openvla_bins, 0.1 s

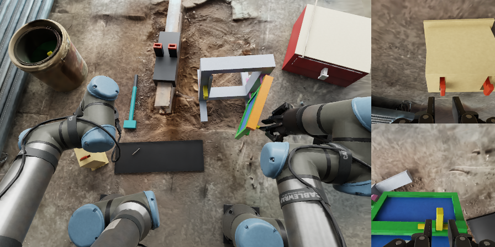R 270 7 656, -30 10 95, -39 90 -21, 22. L -396 57 709, -57 50 65, 45 85 -26, 24. Camera 831, -4 -27 -96

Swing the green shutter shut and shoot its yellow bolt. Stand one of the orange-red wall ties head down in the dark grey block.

126 128 134 128 128 128 65 125 131 132 128 128 128 70
